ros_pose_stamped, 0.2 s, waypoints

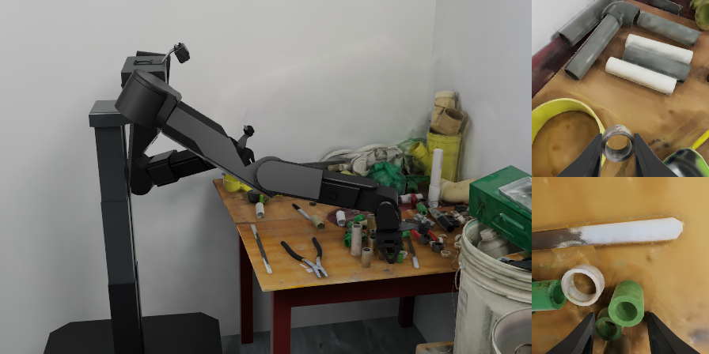R 636 -302 16, 18 9 -98, -33 -93 -14, 40. L 320 265 99, 61 48 -63, 60 -80 -3, 24. Camera 84 -1758 797, 13 93 -34, 99 -14 0
right_pose: {position: {x: 0.6357, y: -0.3022, z: 0.0157}, orientation: {x: -0.980, y: 0.173, z: -0.079, w: 0.059}}
right_gripper: {position: 0.0398}
left_pose: {position: {x: 0.3199, y: 0.2650, z: 0.0991}, orientation: {x: -0.858, y: -0.278, z: -0.405, w: 0.149}}
left_gripper: {position: 0.0238}

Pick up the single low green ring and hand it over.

right_pose: {position: {x: 0.6372, y: -0.3014, z: 0.0177}, orientation: {x: -0.980, y: 0.173, z: -0.081, w: 0.060}}
right_gripper: {position: 0.0241}
left_pose: {position: {x: 0.2627, y: 0.3057, z: 0.0832}, orientation: {x: -0.839, y: -0.367, z: -0.369, w: 0.158}}
left_gripper: {position: 0.0188}
